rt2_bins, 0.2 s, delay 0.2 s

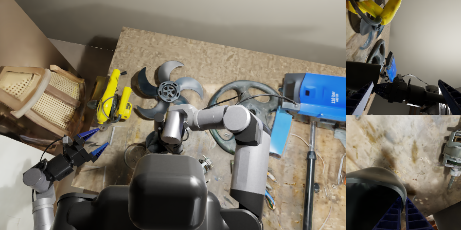R 291 -20 137, -5 1 -100, -69 -73 3, 9. L 313 257 234, 71 -70 -10, 30 18 94, 103. Camera 25 -28 1323, 34 0 -94, 4 -100 1

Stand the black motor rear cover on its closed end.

0 128 129 128 128 129 127 255 128 128 128 128 128 128 0
